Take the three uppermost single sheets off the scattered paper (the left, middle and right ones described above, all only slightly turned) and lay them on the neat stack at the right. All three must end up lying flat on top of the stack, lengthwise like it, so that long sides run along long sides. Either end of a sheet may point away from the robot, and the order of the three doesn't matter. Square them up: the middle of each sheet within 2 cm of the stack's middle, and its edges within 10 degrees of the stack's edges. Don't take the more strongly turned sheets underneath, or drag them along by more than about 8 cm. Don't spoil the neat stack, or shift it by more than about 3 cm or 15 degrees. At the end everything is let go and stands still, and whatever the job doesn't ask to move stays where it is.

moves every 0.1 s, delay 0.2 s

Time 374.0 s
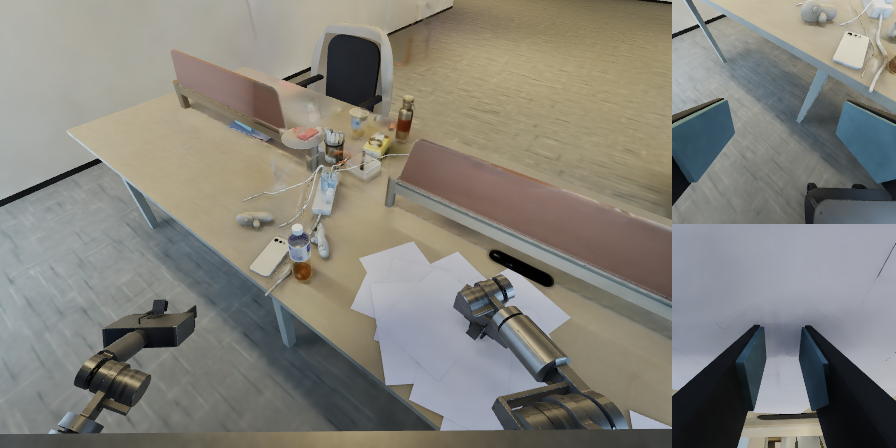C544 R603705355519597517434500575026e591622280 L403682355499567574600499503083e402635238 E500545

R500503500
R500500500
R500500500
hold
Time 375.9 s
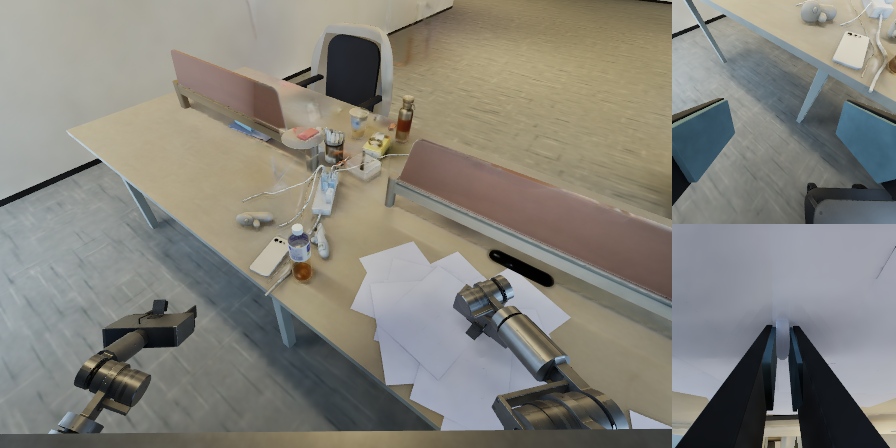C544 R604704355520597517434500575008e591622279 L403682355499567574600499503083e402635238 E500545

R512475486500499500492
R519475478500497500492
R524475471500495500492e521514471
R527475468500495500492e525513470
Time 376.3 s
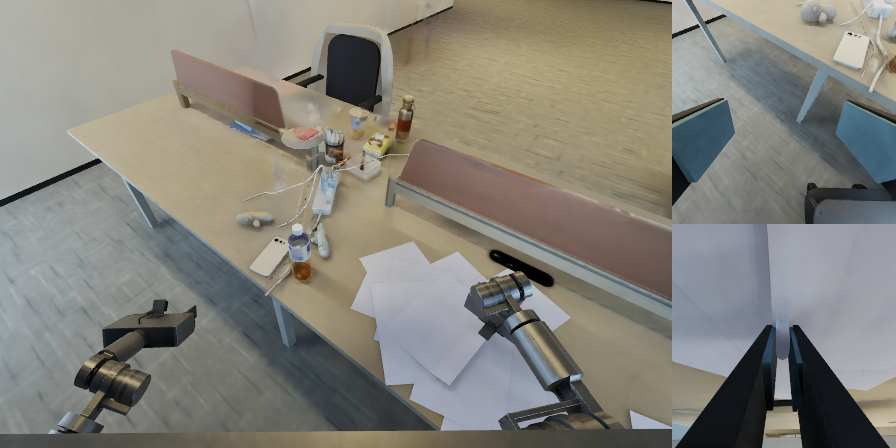C544 R609693348519597517432500573008e594626272 L403682355499567574600499503083e402635238 E500545

R530474467501494500492
R529474466501494500492
R529474466500495499492
R529473467500495500492
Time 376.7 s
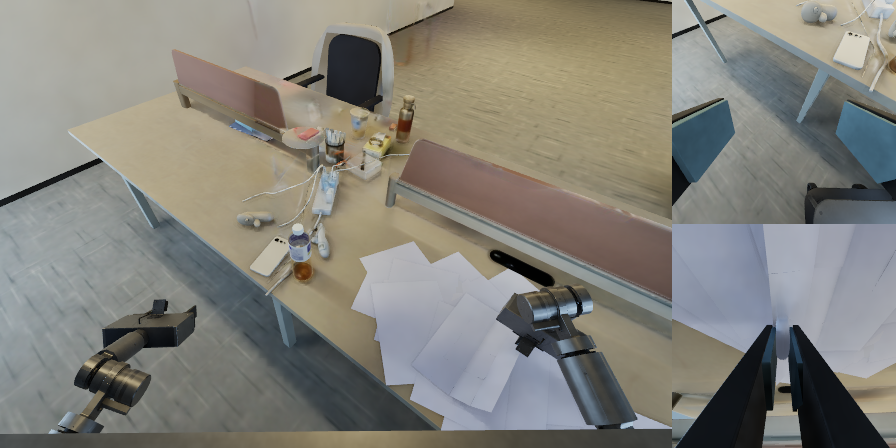C544 R622682333517597519425500567008e603631260 L403682355499567574600499503083e402635238 E500545

R529473467500494500492
R529474466500494500492
R529473467500495500492
R530473467501495499492
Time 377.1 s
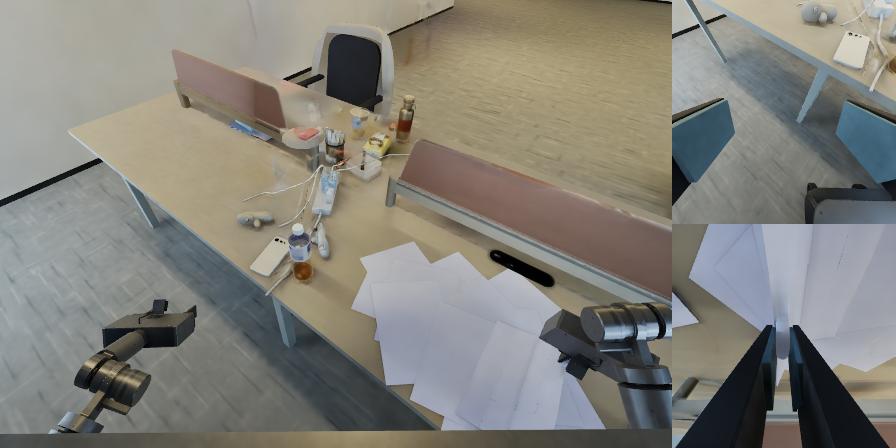C544 R634670318515597520420500559008e613632251 L403682355499567574600499503083e402635238 E500545

R530473467501494499492
R530473466500494500492
R530473467500495500492
R517485482
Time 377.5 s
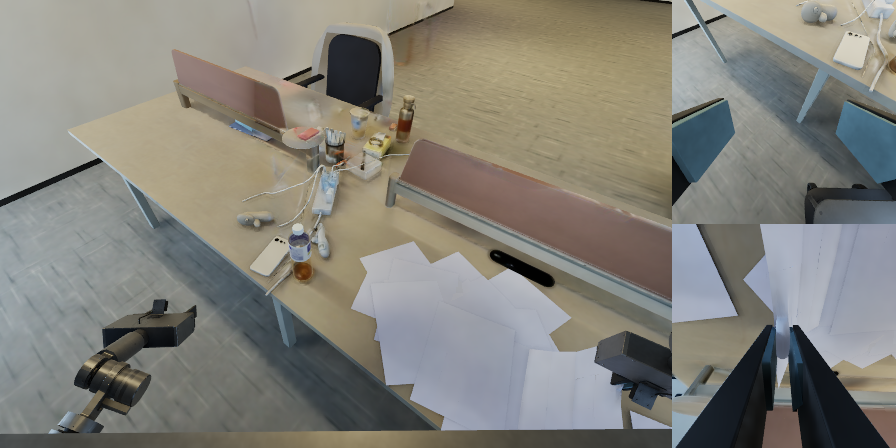C544 R647658304513597522414500552008e622631244 L403682355499567574600499503083e402635238 E500545

R505496497
hold
hold
hold
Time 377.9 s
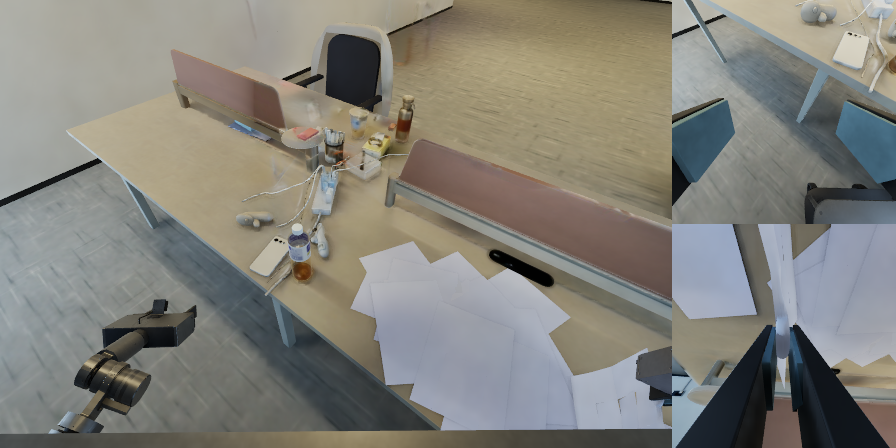C544 R651654299513597522414500550008e628630242 L403682355499567574600499503083e402635238 E500545

hold
R502502500e501500498
R508506500499498500492e503499497
R517512499498497500492e505498495
R526518498497497500492e508498493
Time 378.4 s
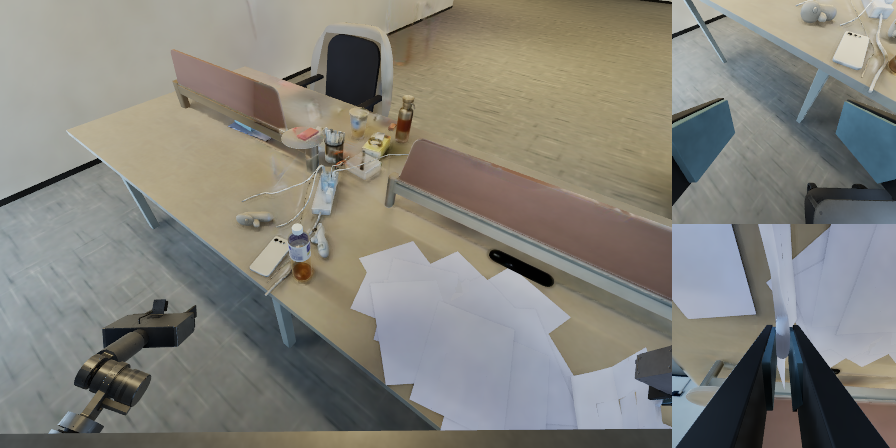C544 R652656299512597522413500549008e629629241 L403682355499567574600499503083e402635238 E500545

R532524495496497500492e510496491
R538529491496497501492e512496489
R544533486497497501492e513495488
R548534481498497501492e513494487
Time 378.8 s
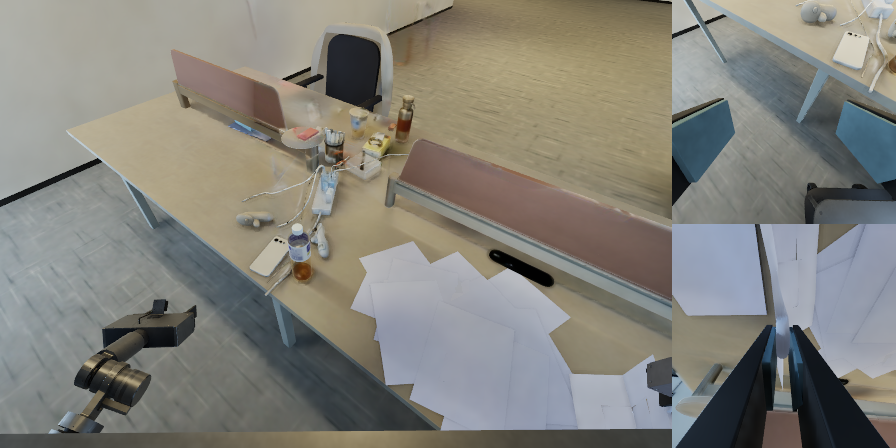C544 R666666298510598517410502544008e633628237 L403682355499567574600499503083e402635238 E500545

R549536475499498502492e514493488
R549536471500499502492e514493488
R546535467e514492488
R544533464501500500492e513492488
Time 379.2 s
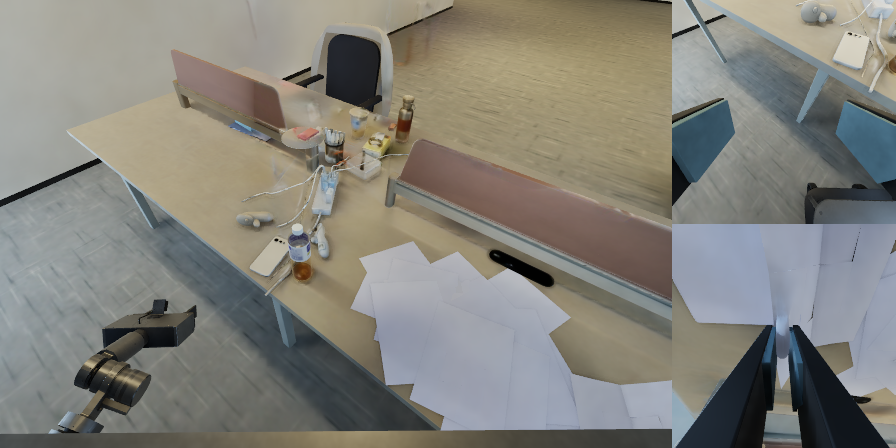C544 R688682288507598517408500540008e638625232 L403682355499567574600499503083e402635238 E500545

R540531462503500500492e512492488
R534527462503501500492e511492489
R528523464502502499492e510493491
R523519469502502498492e508494492
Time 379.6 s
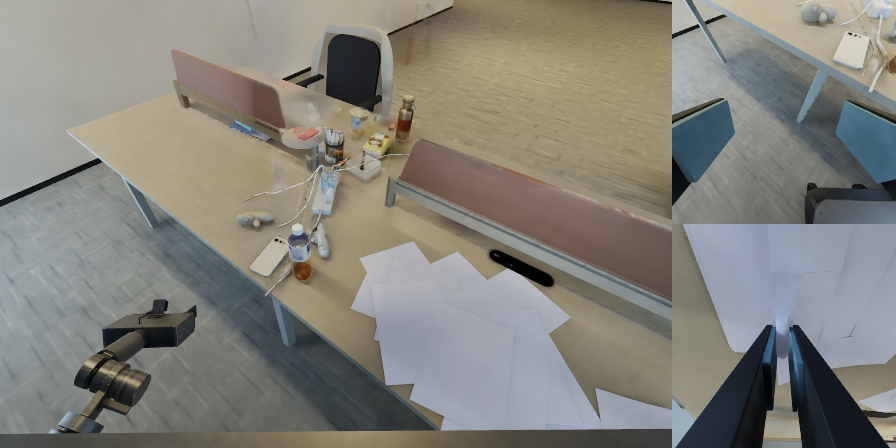C544 R705696272507598520408499539008e644622227 L403682355499567574600499503083e402635238 E500545

R517515474502502498492e507495494
R511511481e505496496
R506506489e504497499
R503502496e501499499
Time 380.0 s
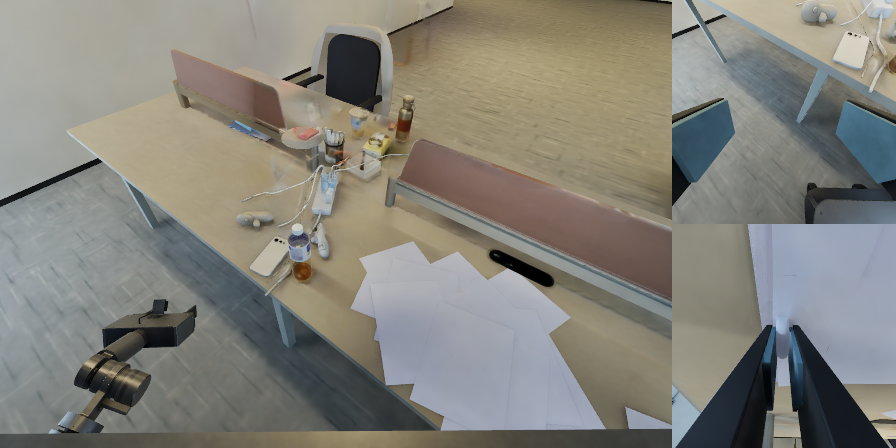C544 R713703261510597523409500542008e646620224 L403682355499567574600499503083e402635238 E500545

hold
hold
hold
hold
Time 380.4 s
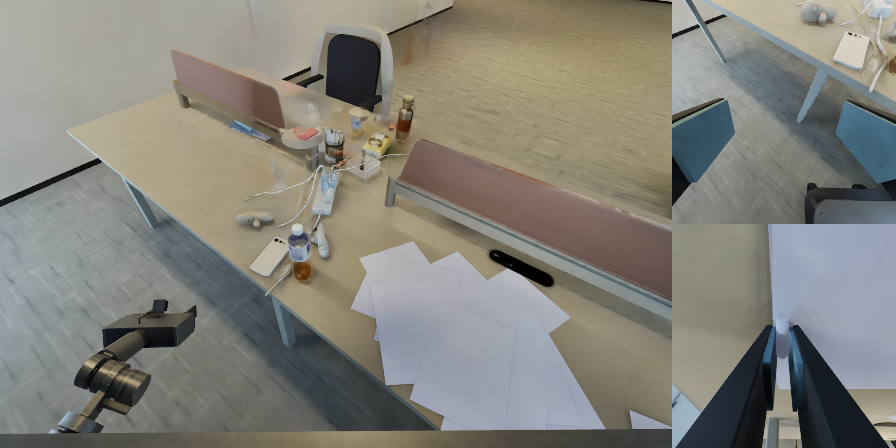C544 R714704259510597522409500542008e647619224 L403682355499567574600499503083e402635238 E500545

R500500500500500500518
R500500500501500500518
R500500500501500500509
R500500500
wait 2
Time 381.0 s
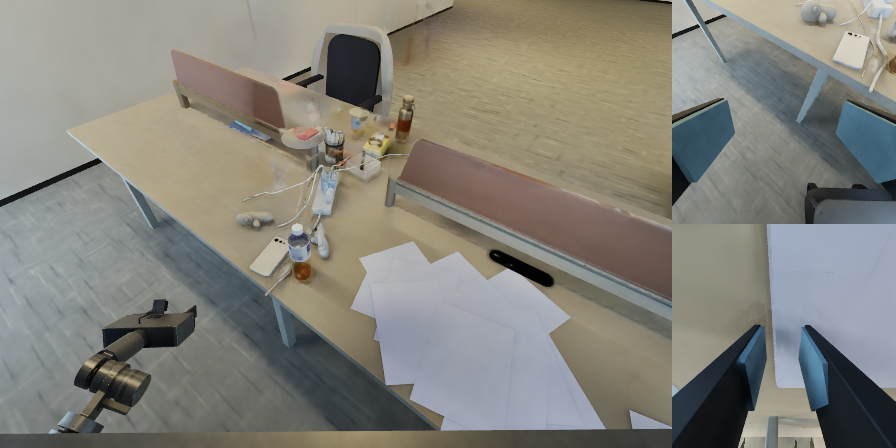C544 R714704260510597523409500542025e647619224 L403682355499567574600499503083e402635238 E500545

R497493502
R494485503
R488482505
R482481508
R474480512
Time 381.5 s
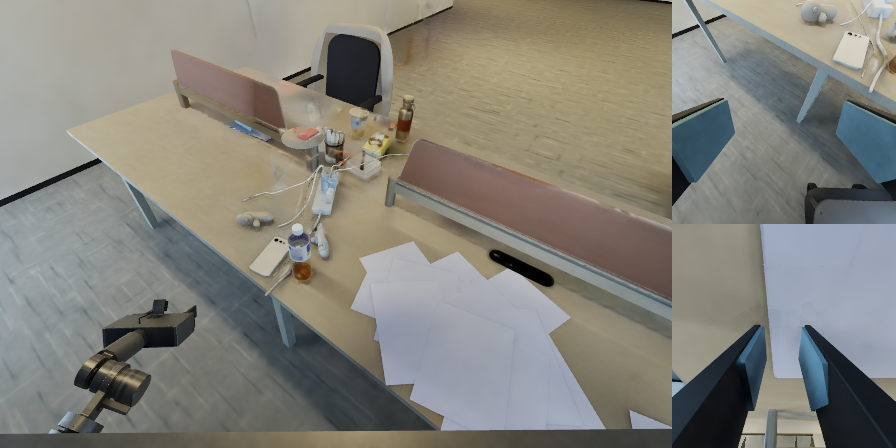C544 R711698261511597524409499542025e644621222 L403682355499567574600499503083e402635238 E500545

R468479515
R464477517
R462475519
R462475519
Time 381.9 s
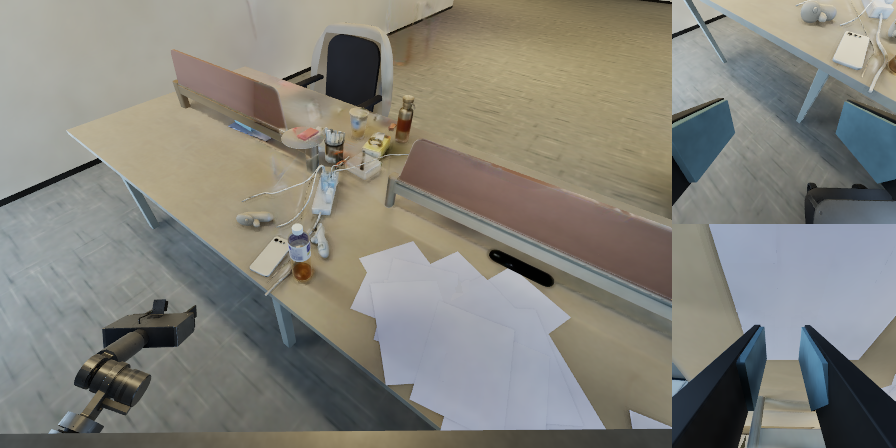C544 R698688268511597524409500542025e636625219 L403682355499567574600499503083e402635238 E500545

R462475519
R478487511
R495498503
hold
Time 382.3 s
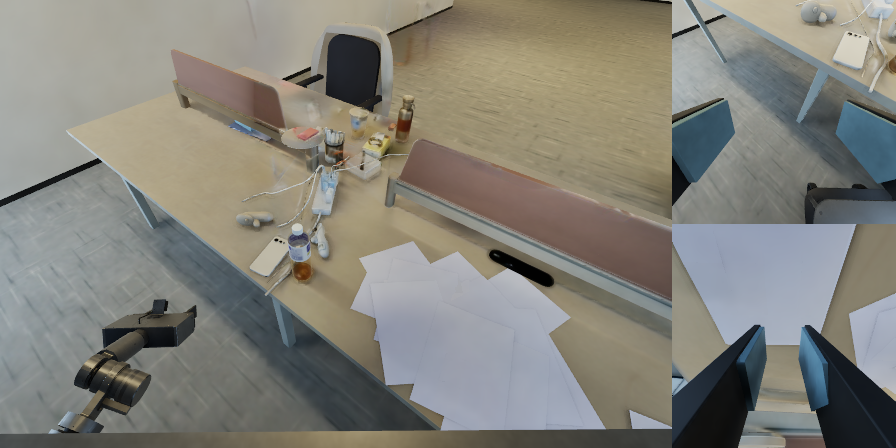C544 R683679274510597523409499542025e629628220 L403682355499567574600499503083e402635238 E500545

hold
R498501503e500500502
R493503509499500501500e500501504
R485506518498501502500e500501507
R478510526e498502509
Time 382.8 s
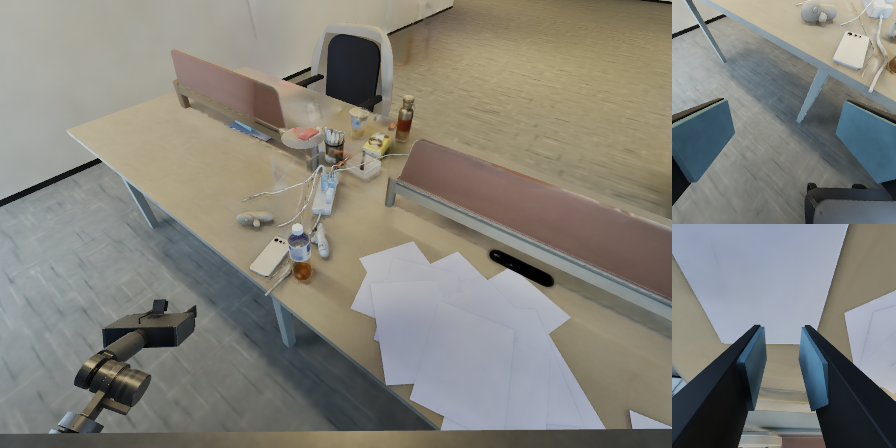C544 R683680276510597523409500542025e629628221 L403682355499567574600499503083e402635238 E500545

R470512532498500502500e497503511
R463513536497501502500e497503515
R459512539498500501500e496503517
R453512540498500501500e495503518
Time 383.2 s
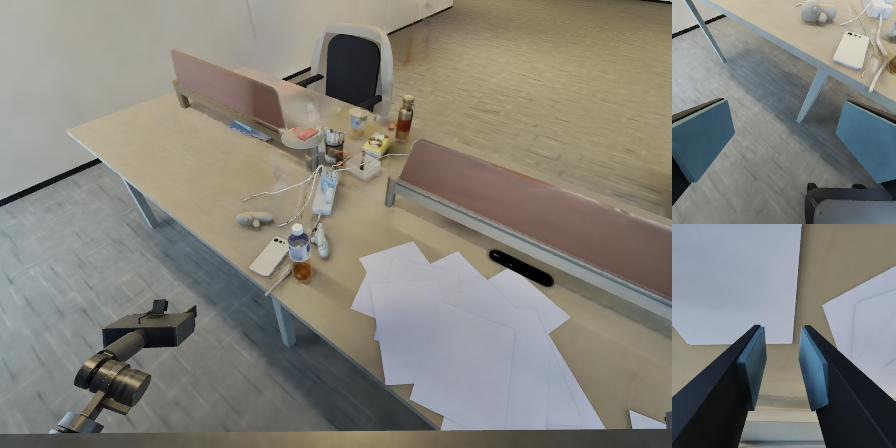C544 R672684287508598520410499544025e628629225 L403682355499567574600499503083e402635238 E500545

R449511541e494503520
R446510539e492502520
R445508536500499499500e492502519
R445506532501499498500e492501519
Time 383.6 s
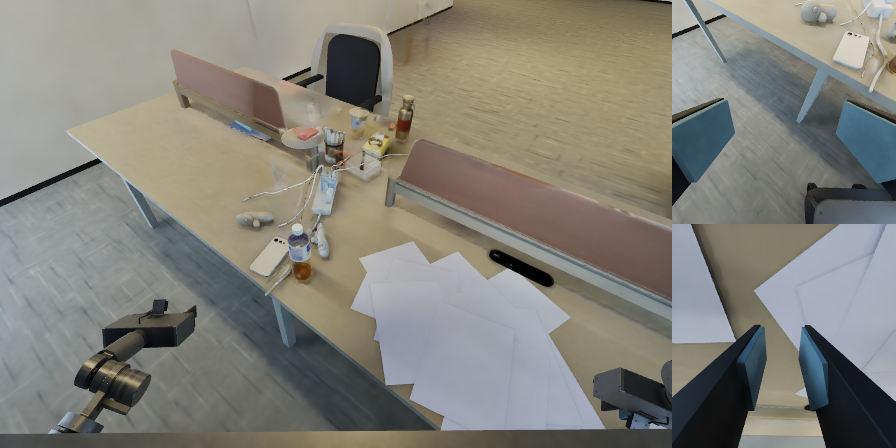C544 R648690306507598517411499545025e625630234 L403682355499567574600499503083e402635238 E500545

R448505528502499498500e491501517
R452503523502499499500e491501516
R457502519502499499500e492500514
R465501515503500499500e494500511
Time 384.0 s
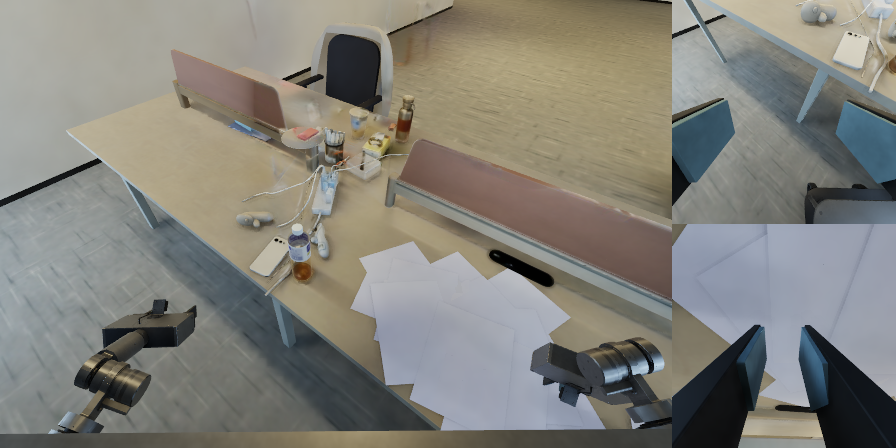C544 R628692317510598519411500545025e622631241 L403682355499567574600499503083e402635238 E500545

R475500510e495500507
R486500505501499499500e497500505
R495500502e499500501
hold
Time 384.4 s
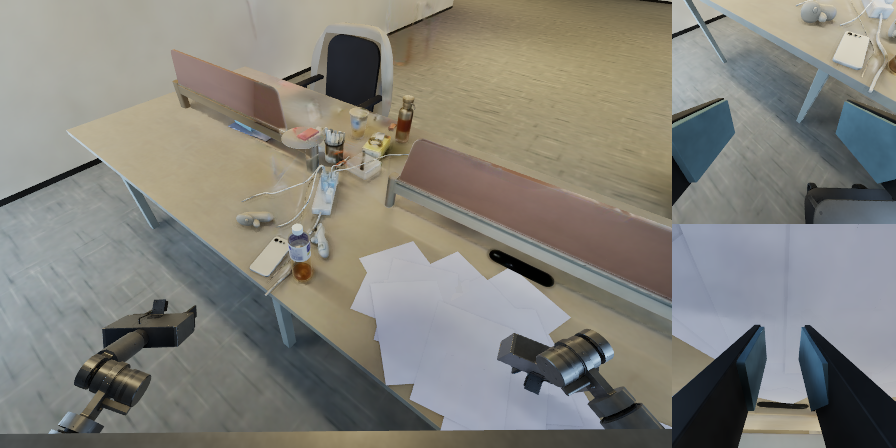C544 R614692323511597523410500544025e619631245 L403682355499567574600499503083e402635238 E500545

hold
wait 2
R500508500e499500500
R500526501e497501498
R500538499e496501497
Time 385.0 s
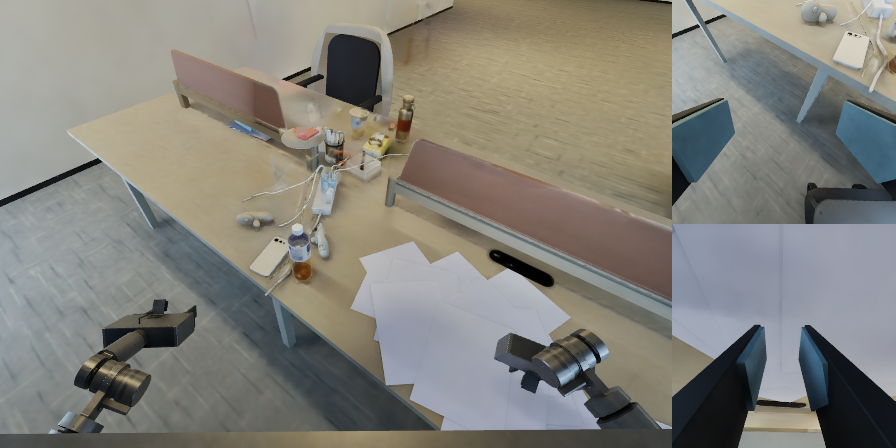C544 R614693324511597524410500544025e619631245 L403682355499567574600499503083e402635238 E500545

R501531497e497501498
R501513497e498500499
R500502499
hold
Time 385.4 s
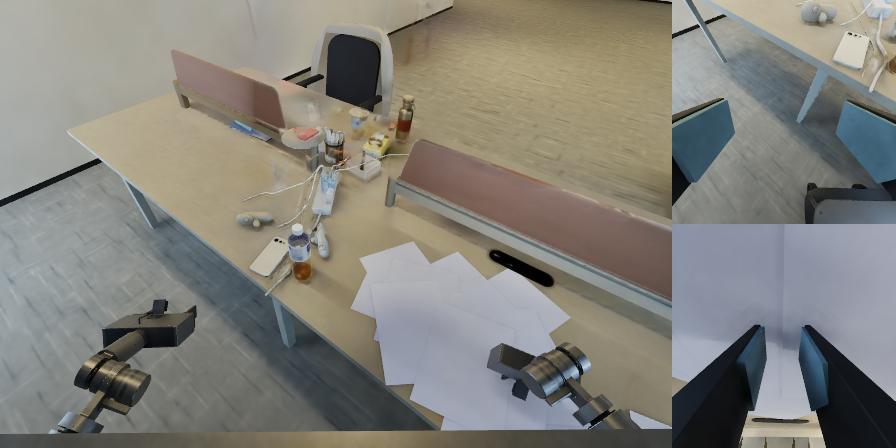C544 R614705324511597523410500544025e618631245 L403682355499567574600499503083e402635238 E500545

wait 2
R500501500
R500502500
R500502500
R499502500
R499502500
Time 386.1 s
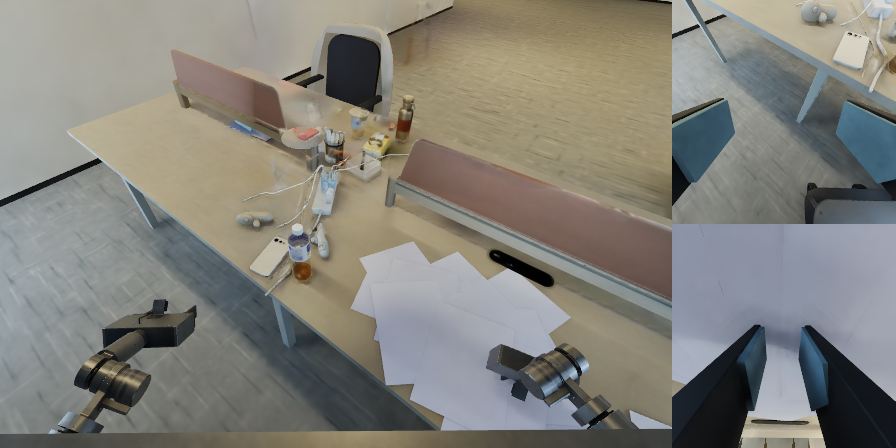C544 R614705324511597523410500544025e618631245 L403682355499567574600499503083e402635238 E500545

R499502501
R500503501499501500500
R500500500500500500500
R500500500
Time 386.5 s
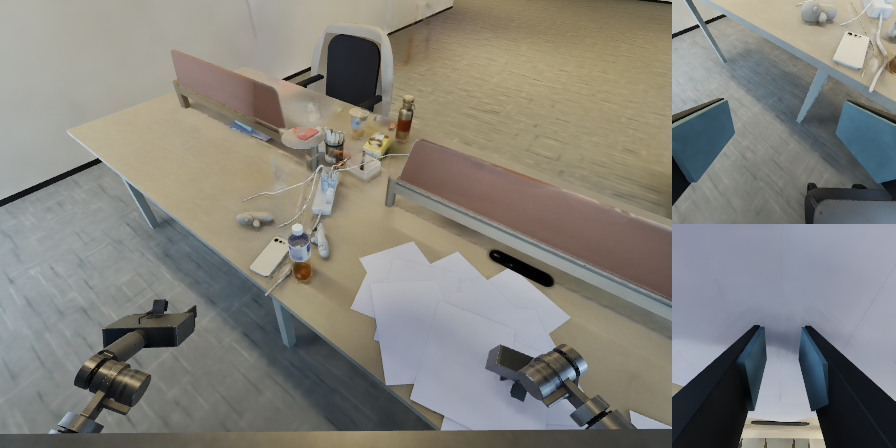C544 R614706324512597523410501544025e617631245 L404682355499567574600499503083e402635238 E500545

hold
R500500499
R500498499
hold
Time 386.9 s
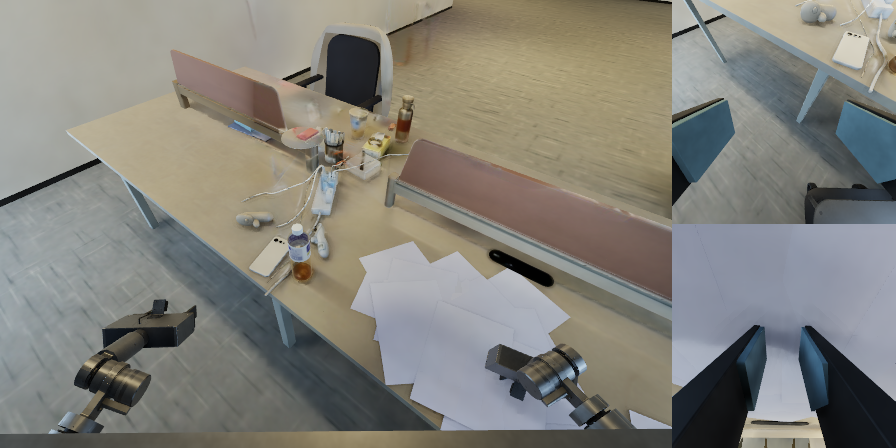C544 R613706324512596524410500544025e617631245 L403682355499567574600499503083e402635238 E500545

hold
hold
hold
R500500500499500500474
R500501500499500500474
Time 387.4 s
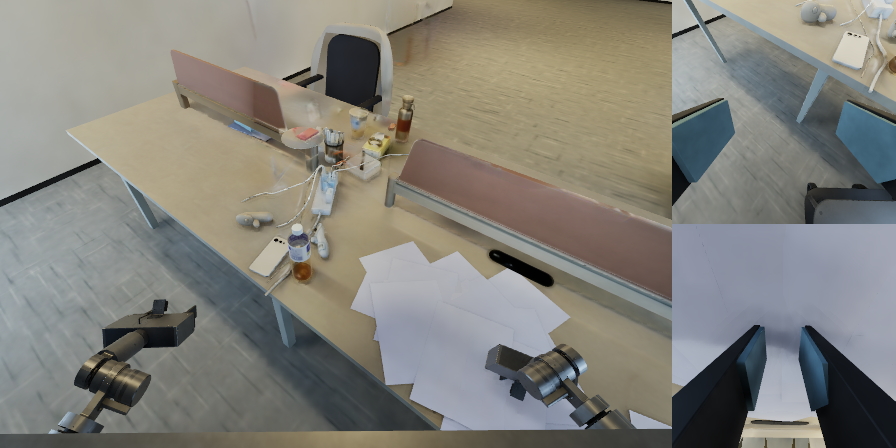C544 R613706324511596524410500544025e617631245 L403682355499567574600499503083e402635238 E500545

R500500501500500500490
R500500500500500500492
R500500500500500500492
R500500500500500500492
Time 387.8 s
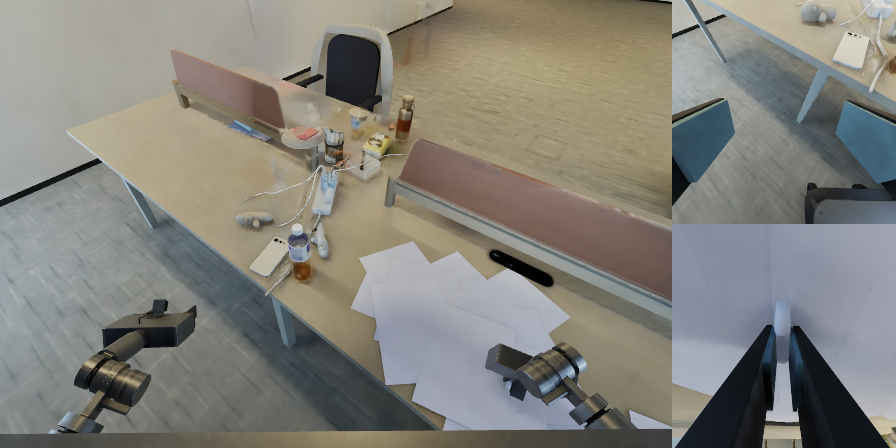C544 R613706324511597523410500544008e617631245 L403682355499567574600499503083e402635238 E500545

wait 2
R503492497
R506484494
R510478490
R514474487
R521474481
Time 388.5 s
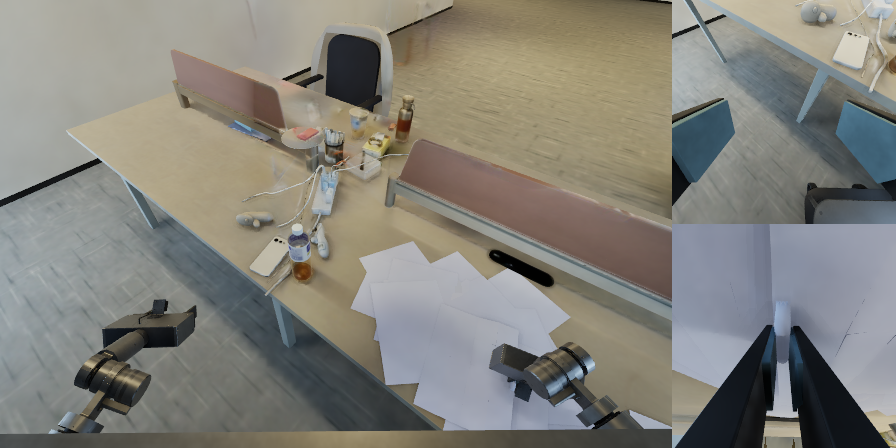C544 R615700321511597523410500544008e620631242 L403682355499567574600499503083e402635238 E500545

R527474474
R530474470
R531474469
R532474469
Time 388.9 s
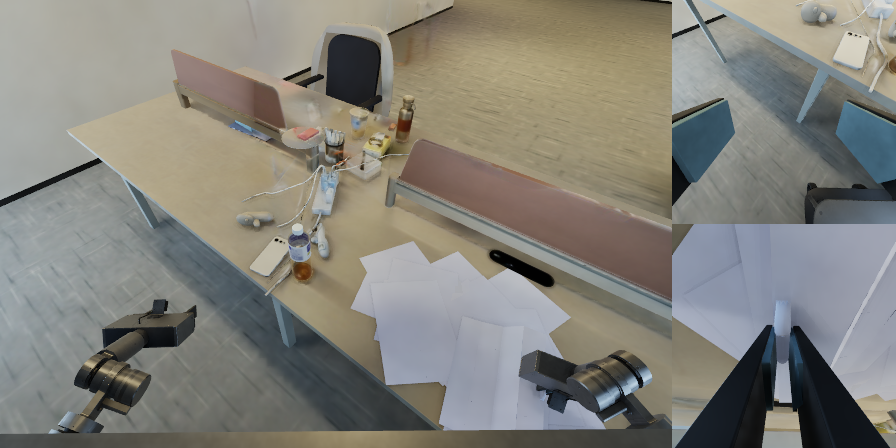C544 R626688311511597523410500544008e629628233 L403682355499567574600499503083e402635238 E500545

R532473469
R533473468
R533474468
R532474468
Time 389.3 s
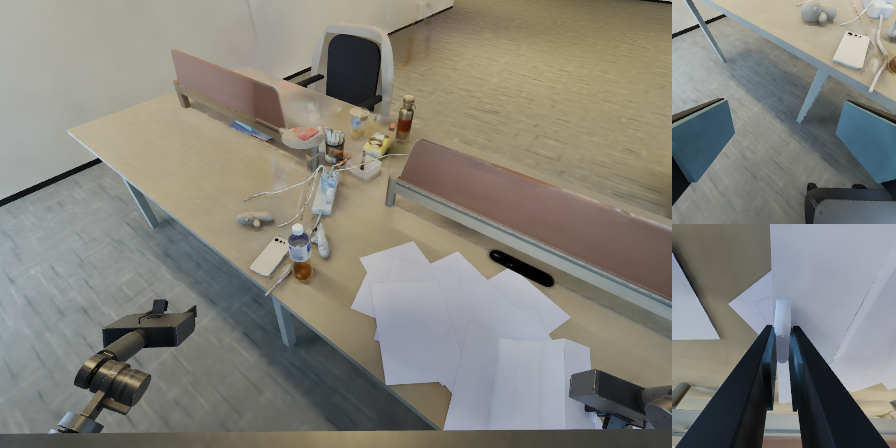C544 R640676297511597523410500544008e639621220 L403682355499567574600499503083e402635238 E500545

R532473469
R533473468499499500492
R533473468
R532473468
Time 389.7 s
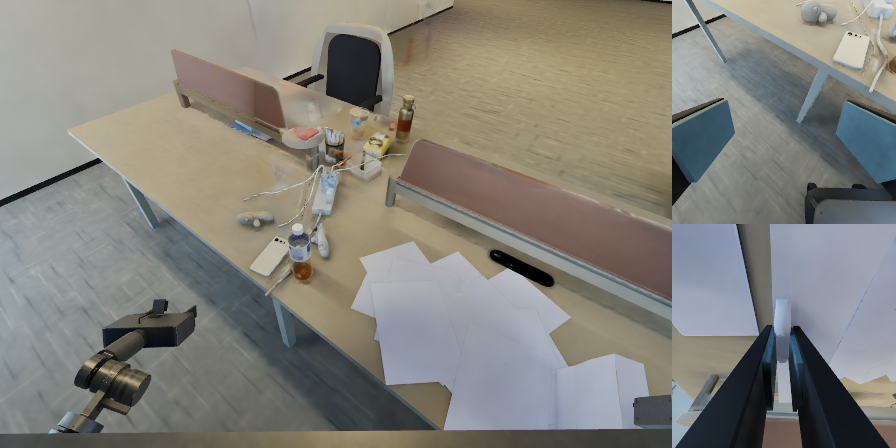C544 R652666285511597522410500544008e646612208 L403682355499567574600499503083e402635238 E500545

R532473468
R519485482
R505497496
hold
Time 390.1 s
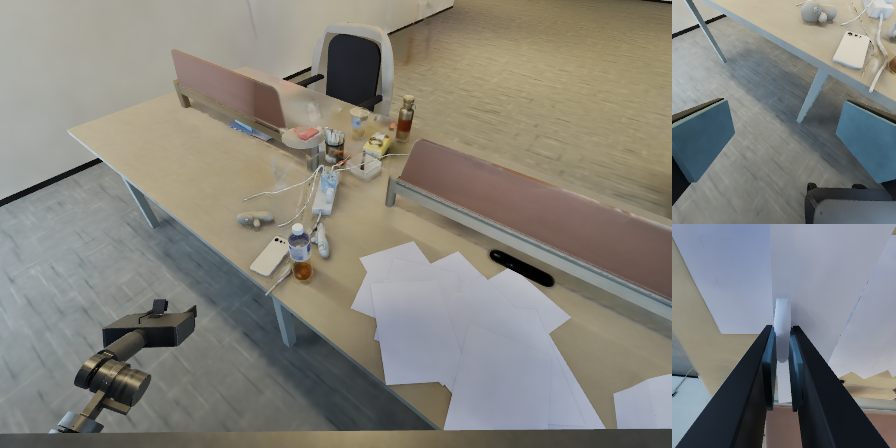C544 R667655271511597522410501544008e651600195 L404682355499567574600499503083e402635238 E500545

hold
hold
hold
hold
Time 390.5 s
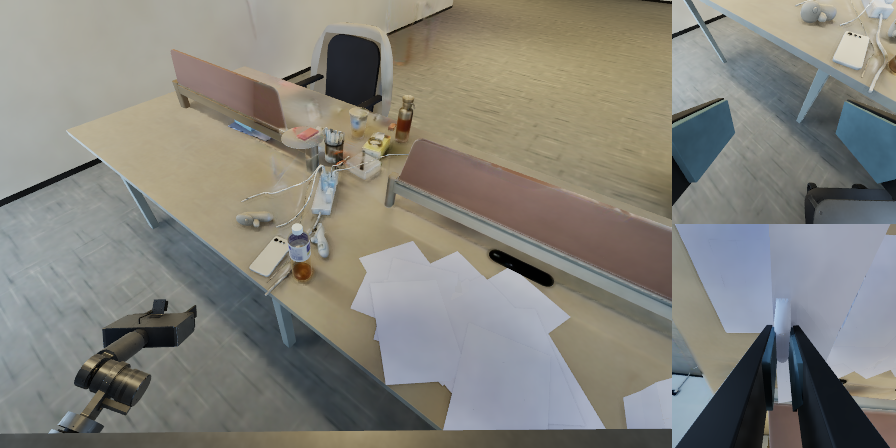C544 R667655272511597522410501543008e651599195 L403682355499567574600499503083e402635238 E500545

hold
hold
hold
hold
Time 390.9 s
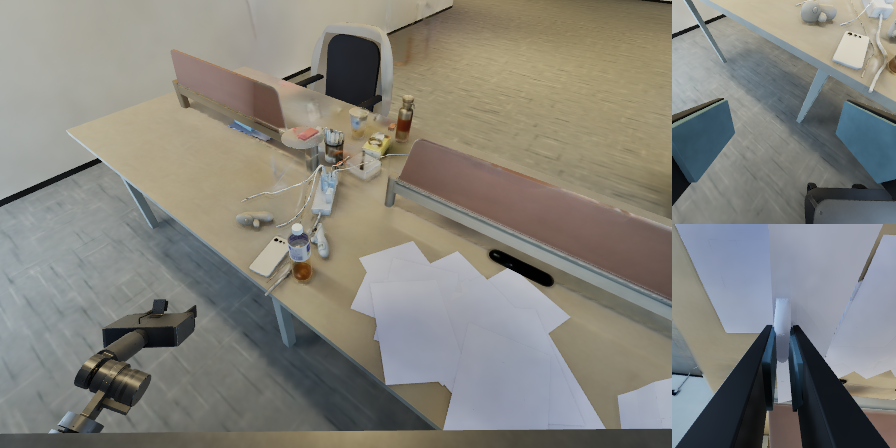C544 R667655272511597522410501543008e651599195 L403682355499567574600499503083e402635238 E500545

hold
hold
hold
hold
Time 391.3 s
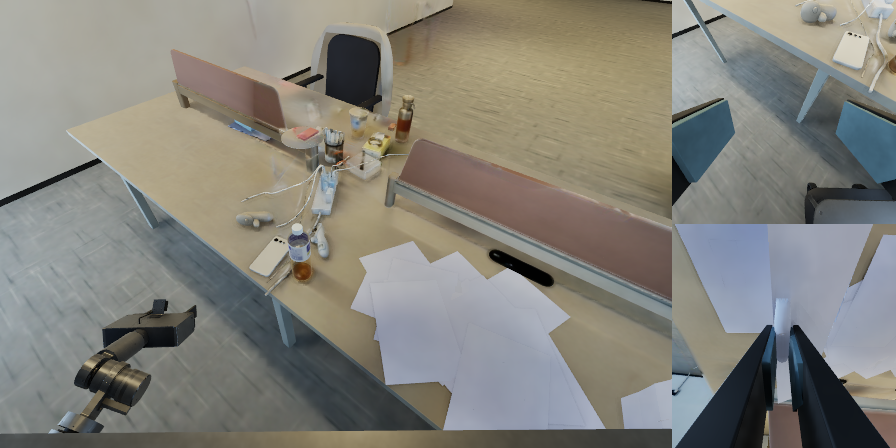C544 R667655272511597522410501543008e651599195 L403682355499567574600499503083e402635238 E500545

hold
hold
hold
hold
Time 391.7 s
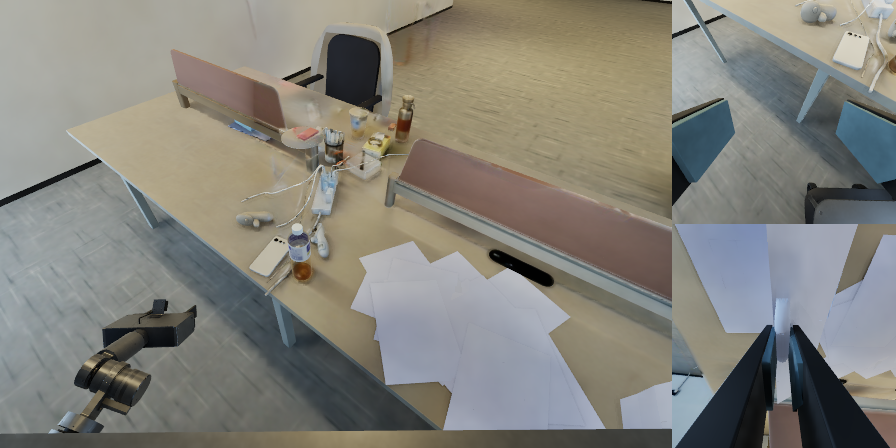C544 R667655272511597522410501543008e651599195 L403682355499567574600499503083e402635238 E500545

hold
hold
hold
hold
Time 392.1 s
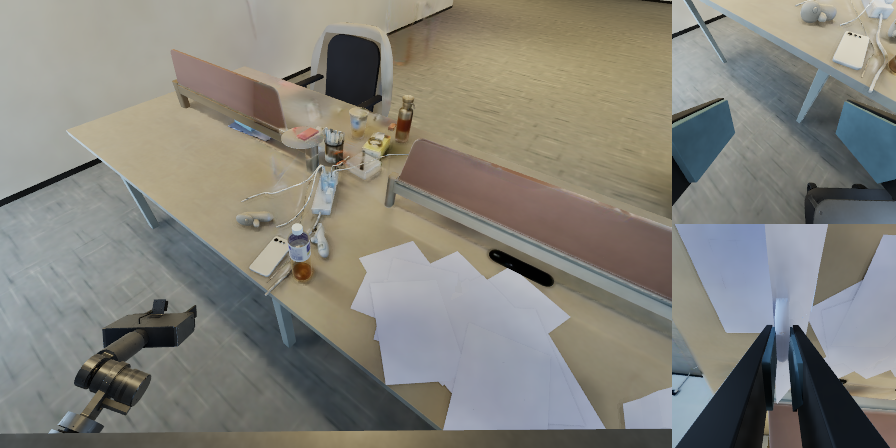C544 R667655272511597522410501543008e651599195 L403682355499567574600499503083e402635238 E500545

hold
hold
hold
R502501500e499501499
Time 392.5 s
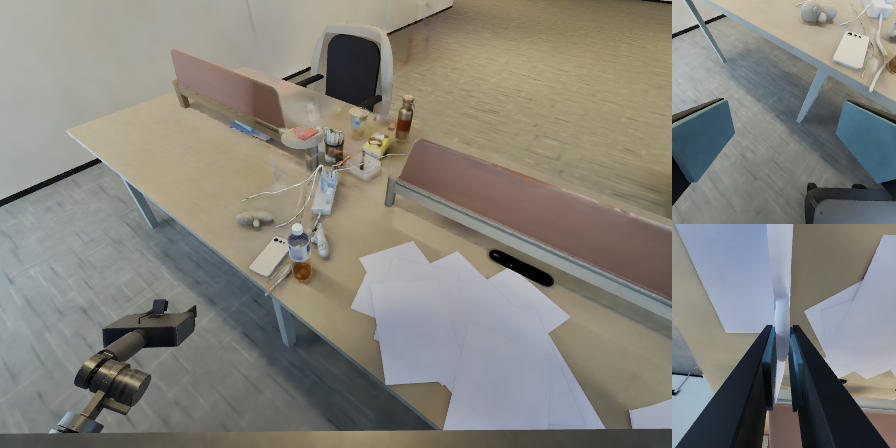C544 R667655272511597522410501543008e651599195 L403682355499567574600499503083e402635238 E500545

R507505500e499502500
R515511501500499499492e498503501
R522516501e499505503
R527520499499499500492e499506505
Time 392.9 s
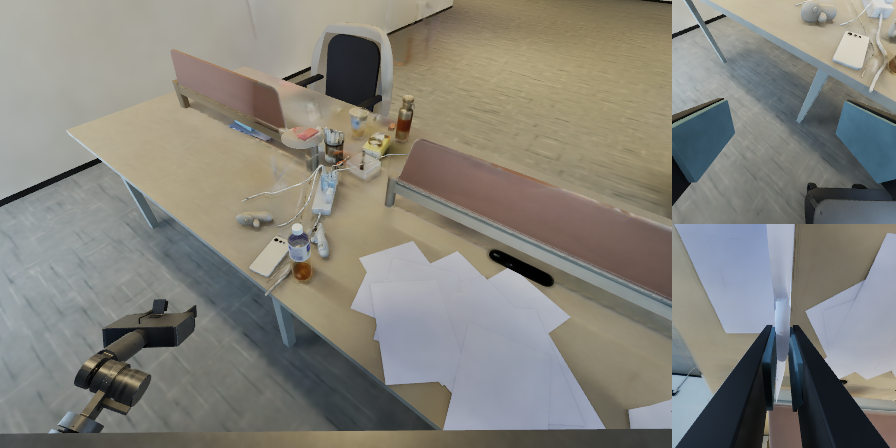C544 R669657272511597522409501542008e651600195 L403682355499567574600499503083e402635238 E500545

R532524498e499507506
R535527496500499500492e498507506
R536529492e497508506
R537531488e497509507
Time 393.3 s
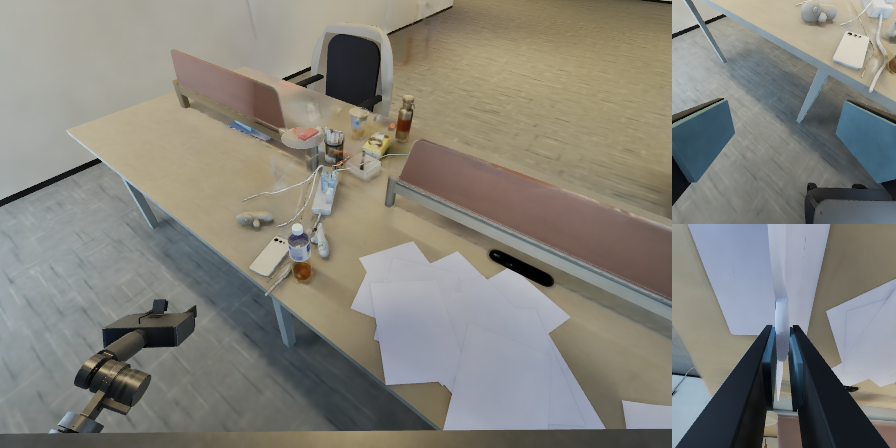C544 R683668271511597521408502540008e650603198 L403682355499567574600499503083e402635238 E500545

R535532485e497509507
R532533482501501500492e497509507
R529533480e497508507
R524533478e498508508
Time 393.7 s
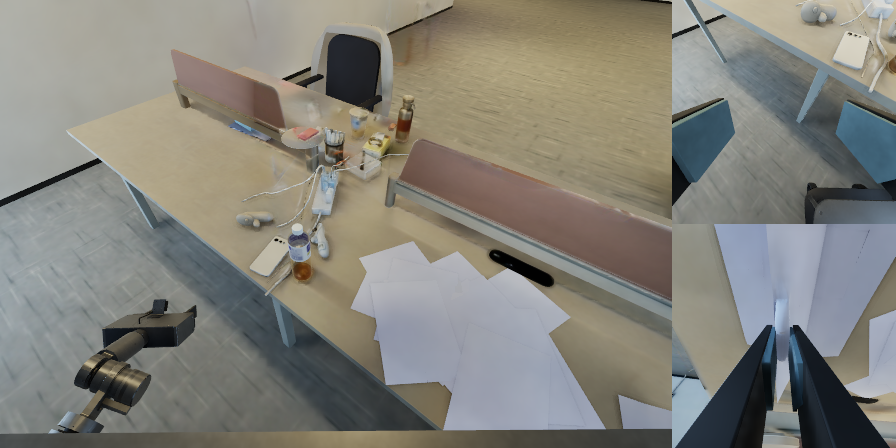C544 R699682265511597522408501540008e650607201 L403682355499567574600499503083e402635238 E500545

R518531478501501501492e498508508
R513529478e497507507
R509526480e498506506
R505521484e498504505
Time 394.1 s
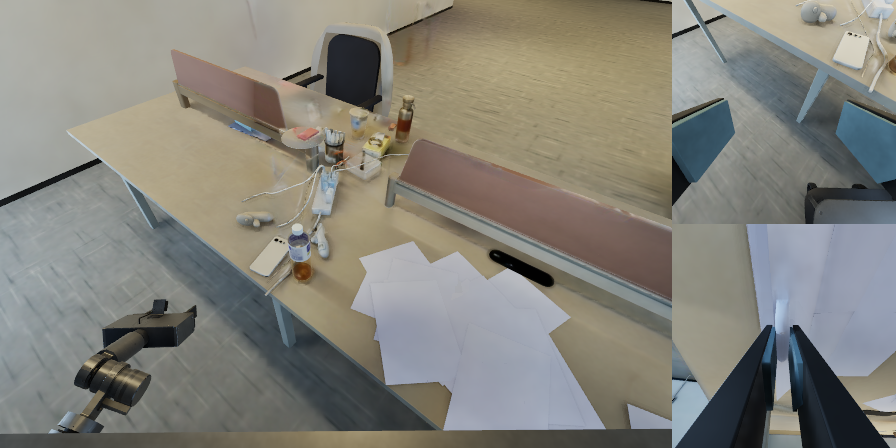C544 R708696255511597523409501541008e649610204 L403682355499567574600499503083e402635238 E500545

R503515488e499503503
R501509493500501500492e499502502
R500503498e499501500
hold
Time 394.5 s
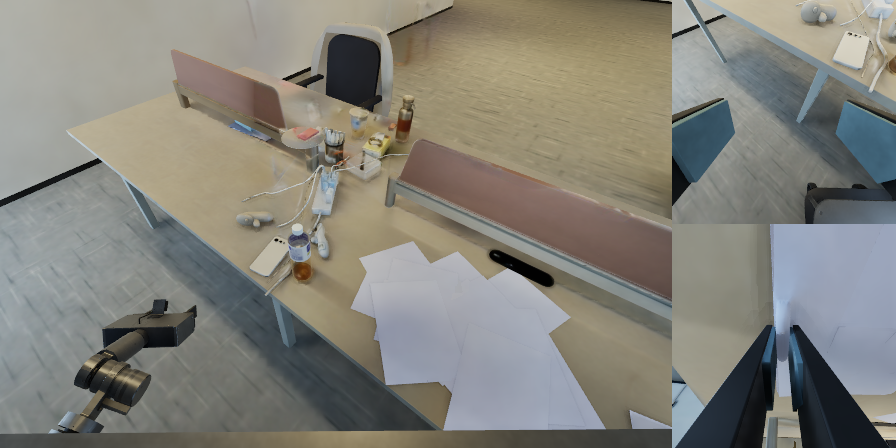C544 R709703250511597523409500541008e648611206 L403682355499567574600499503083e402635238 E500545

hold
hold
hold
R500500500500500500518
R500501500500500500518
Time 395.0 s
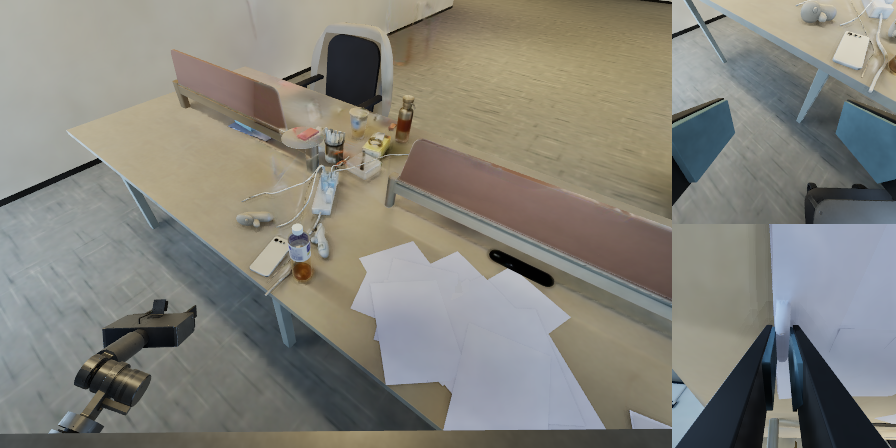C544 R709703249511597523409500542008e648611206 L403682355499567574600499503083e402635238 E500545

R500500500500500500509
hold
hold
hold
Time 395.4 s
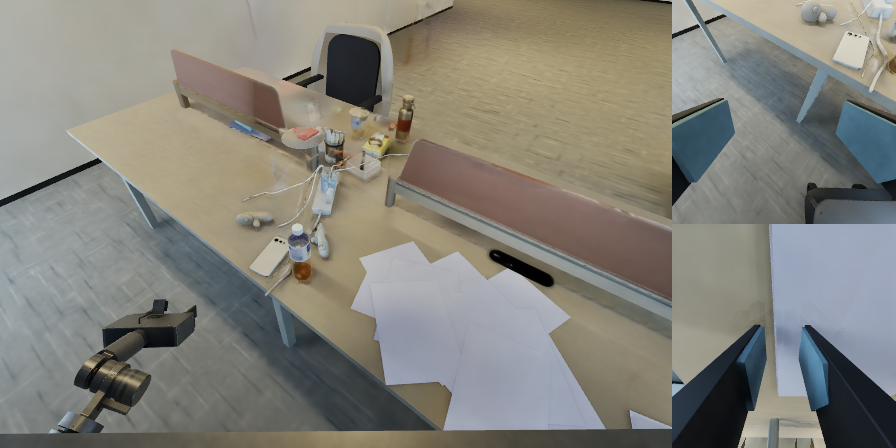C544 R709703250511597523409500542026e648611206 L403682355499567574600499503083e402635238 E500545

R497493501
R495486502
R488483505
R482481508
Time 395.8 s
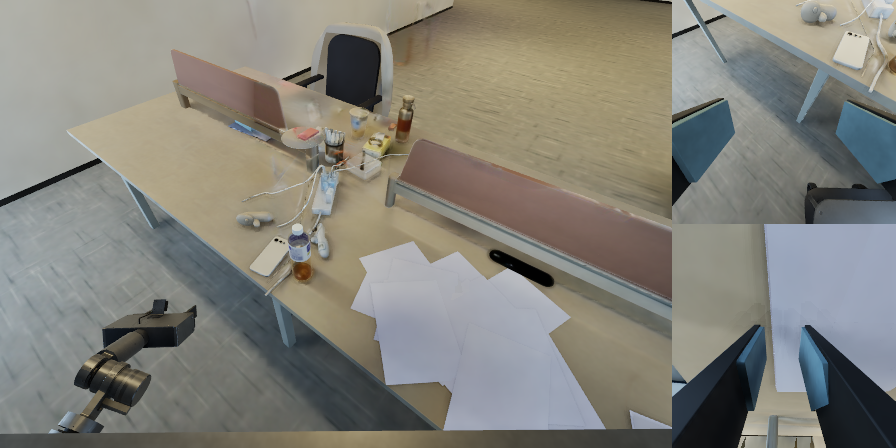C544 R708700251511597523409500542026e647611204 L403682355499567574600499503083e402635238 E500545

R474480511
R468479514
R464477517
R462476517
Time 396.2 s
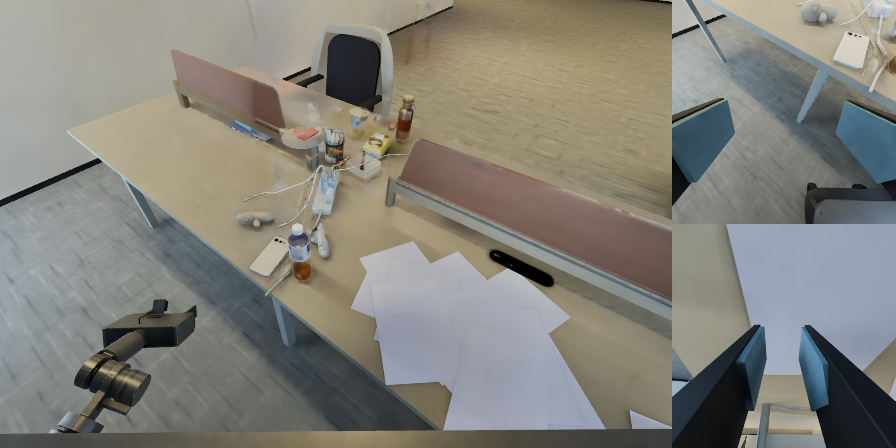C544 R698691256511597523409500542026e642611198 L403682355499567574600499503083e402635238 E500545

R461476518
R461476518
R478487510
R495498503
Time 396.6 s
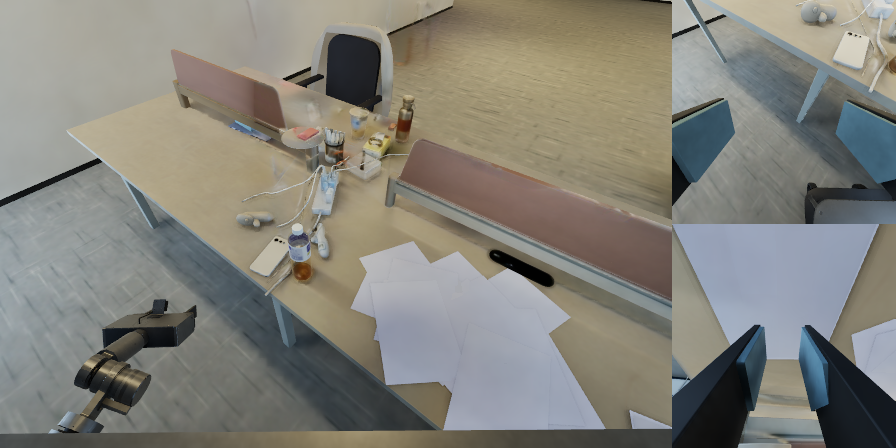C544 R681680263511597523409500542026e637612195 L403682355499567574600499503083e402635238 E500545

hold
hold
R498501503e501500501
R491504512500500501500e503502506
R482508522500501503500e505505513
